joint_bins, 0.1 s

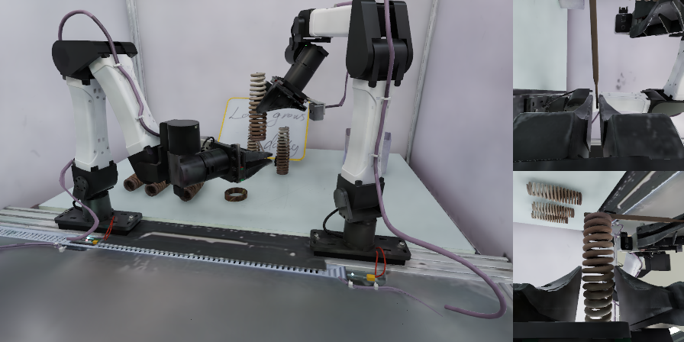R joints 29 88 90 -88 -35 99, 180 -63 269, -21 53 -82, -93 -37 0, 48. L joints -106 98 32 65 -69 -91, 36 -98 191, 80 -60 0, 1 0 100, 4. Camera -598 -197 403, 92 17 -36, 18 -98 0

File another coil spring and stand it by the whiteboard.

128 128 128 128 128 128 10 128 128 128 128 128 128 0
